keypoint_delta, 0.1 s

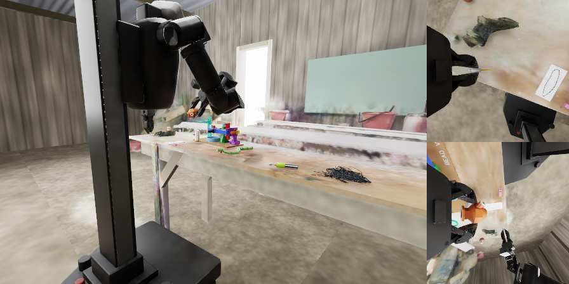R -123 66 1324, -56 72 42, -37 -66 65, 58. L -456 209 1523, 0 100 0, -43 0 -90, 13. Camera 258, 0 18 98, 100 0 0

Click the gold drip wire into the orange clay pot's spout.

R491484512480483509491496487 L500500500505500511494500489
